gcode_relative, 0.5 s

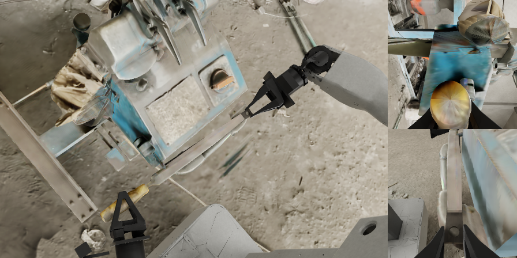R 370 -259 774, 6 92 -39, 100 -7 -1, 19. L 410 123 767, 85 -53 -2, 2 0 100, 25. Camera 402 275 1535, 3 -44 -90, -65 -69 32

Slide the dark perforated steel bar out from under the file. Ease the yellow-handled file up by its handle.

T1 G91 G1 X0.2 Y-0.2 Z0.0 A0.0 B0.0 C0.0 S14.3
T2 G91 G1 X-0.4 Y3.3 Z-0.6 A0.0 B0.0 C0.0 S0.0
